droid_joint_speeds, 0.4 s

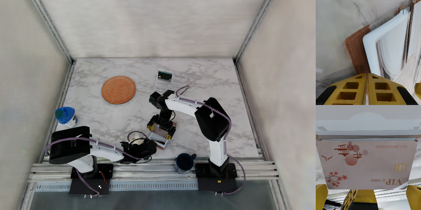R joints 46 112 78 -64 -25 70, 179 -28 50, -39 20 -90, -46 -89 0, 85. L joints -77 89 27 11 -24 -116, 132 1 14, 51 -47 -72, 53 -49 69, 0. Camera -173 -10 954, 51 -1 -86, -1 -100 1

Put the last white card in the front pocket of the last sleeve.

[-0.02, 0.03, -0.05, 0.06, 0.01, -0.04, 0.11, 0.00, 0.00, 0.00, 0.01, 0.00, 0.00, 1.00]
